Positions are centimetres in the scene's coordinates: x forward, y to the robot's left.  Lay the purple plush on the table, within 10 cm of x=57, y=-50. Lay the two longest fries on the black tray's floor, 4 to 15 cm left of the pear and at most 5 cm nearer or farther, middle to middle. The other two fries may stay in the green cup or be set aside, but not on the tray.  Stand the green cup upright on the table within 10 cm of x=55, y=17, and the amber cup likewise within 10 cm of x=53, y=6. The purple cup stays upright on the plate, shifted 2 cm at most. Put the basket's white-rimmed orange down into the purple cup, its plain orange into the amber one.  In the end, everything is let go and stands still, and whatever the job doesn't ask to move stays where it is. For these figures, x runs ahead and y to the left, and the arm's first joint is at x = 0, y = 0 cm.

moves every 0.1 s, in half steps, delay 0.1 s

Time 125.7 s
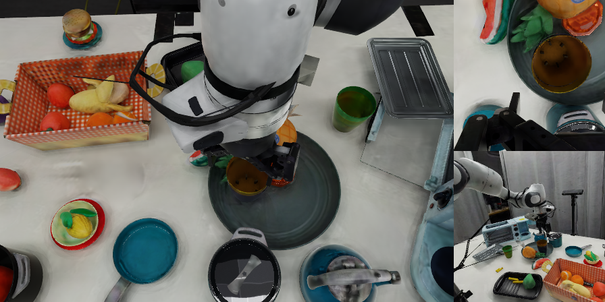C564 R505619296499600498594500467088e515521413

R499522472504484498500
R499522475506484497500
R500522476507486498500
R498522482506488497500
R497522486506490497500
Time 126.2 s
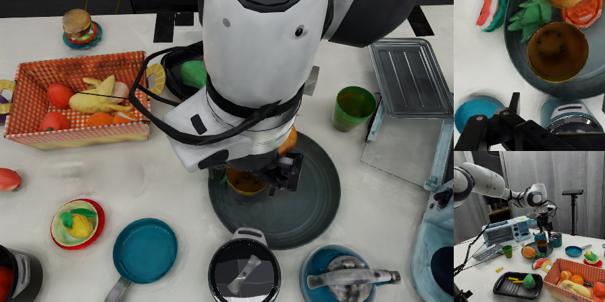C564 R505619292499600498596500472088e514526411

R495522493506492497500
R496520496506492497500
R497520497506494497500
R497520500506494497500
R497516497504494498500
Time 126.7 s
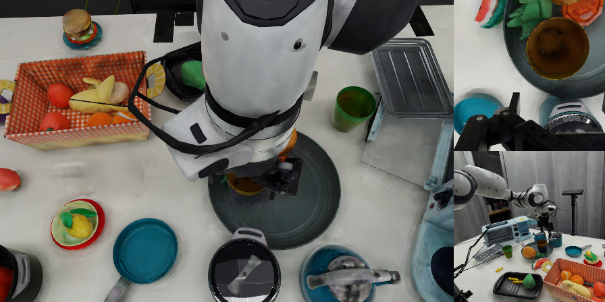C564 R505621291500600500596500474088e513529409

R497508494
R501498493
R503494494
R504492498
R503496500
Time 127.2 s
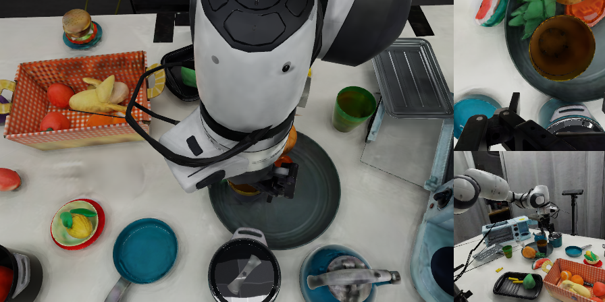C564 R505622290500600500597500476088e512532408

hold
R499500504
R499500504
R499500504
R500500503
R500500503
R500500503
R500500503
R500500503
R500500503
R500500503
R500500503
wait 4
R502518510
R505538518
R510554525
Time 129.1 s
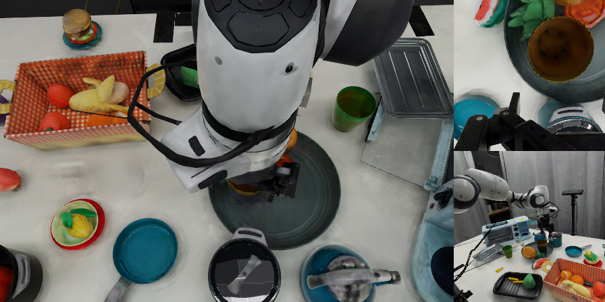C564 R505624292500600502597500476088e513531408

R511558524
R509544519
R509526522
R508510524
R507502525
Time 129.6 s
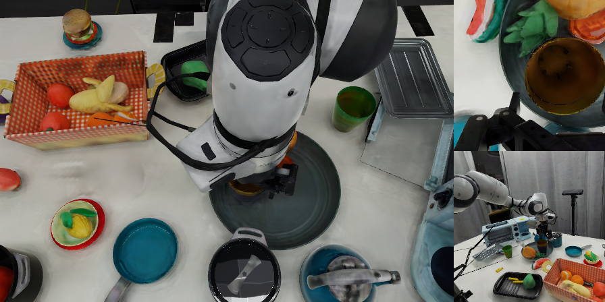C564 R507634296499600503597501476088e515530409

R505496518
R504494517
R503494514
R503496514
R505496515
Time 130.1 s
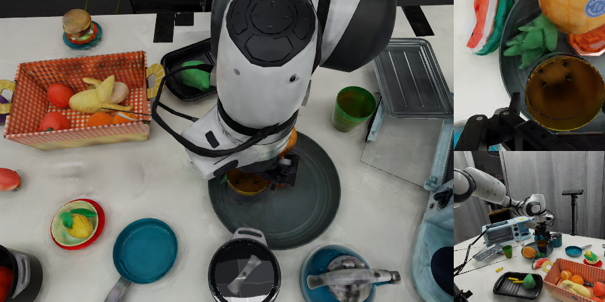C564 R508634300500600503597501476088e516525411

R505496515
R503496511
R502494504
R499494499
R500494494494500500500
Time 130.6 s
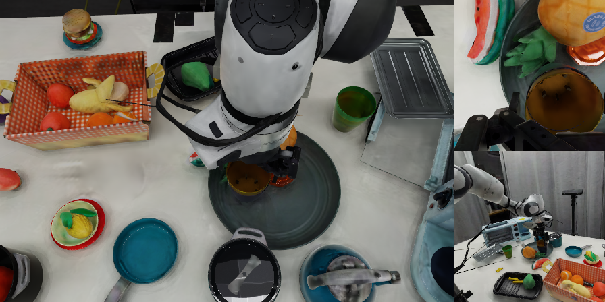C564 R509634303500600503597501475088e516522413

R498496493494500500500
R500496492494500500500
R498498493
R500498494
hold
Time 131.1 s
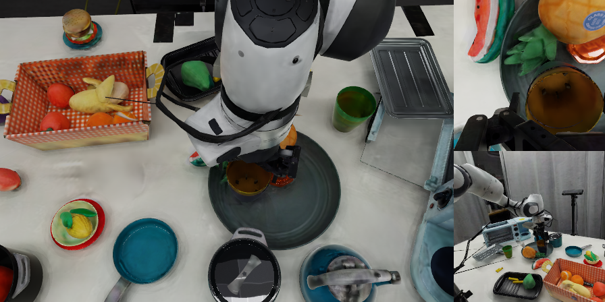C564 R508633303499600501597501475088e516521413

hold
hold
hold
R503500500499500499460
R503500500499500499460
R501500501499500499460
